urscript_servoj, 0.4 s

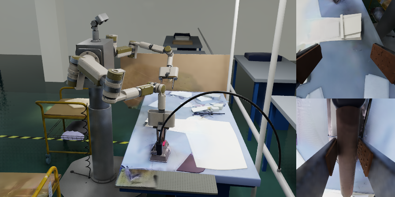R joints -14 44 -107 -103 -83 -24, 443 -320 94, 0 0 -100, -100 9 0, 30. L joints 7 21 -96 -130 69 84, 443 341 196, -6 -70 -71, -99 15 -7, 83. Camera 525 -1773 869, -10 93 -34, 99 11 0
servoj([-0.2504, 0.7609, -1.8599, -1.7915, -1.4477, -0.4135]) # right
rq_move(163) # right
servoj([0.1297, 0.3718, -1.6811, -2.2720, 1.2039, 1.4629]) # left
rq_move(4) # left

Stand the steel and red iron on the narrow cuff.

servoj([-0.0770, 0.8051, -1.8989, -1.6431, -1.5365, -0.3430]) # right
rq_move(255) # right
servoj([0.1380, 0.3781, -1.6855, -2.2702, 1.2011, 1.4650]) # left
rq_move(1) # left
